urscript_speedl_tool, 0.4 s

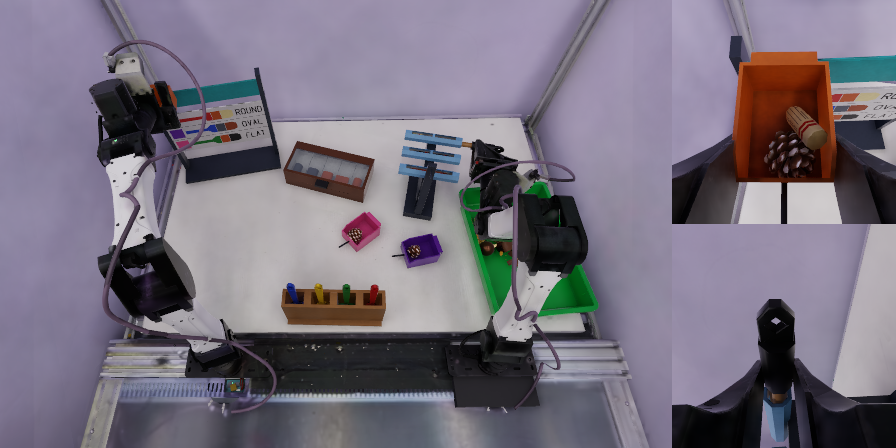R 360 810 673, 22 2 98, 0 100 -2, 22. L -424 634 651, -15 32 93, 99 1 16, 66. Camera 973, -2 88 48, 100 3 0

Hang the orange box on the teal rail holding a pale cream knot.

speedl(in_tool([0.000, -0.001, 0.000, 0.00, 0.00, 0.00]), a=5) # right
rq_move(255) # right
speedl(in_tool([0.004, -0.003, -0.003, 0.02, 0.01, -0.01]), a=5) # left
rq_move(182) # left
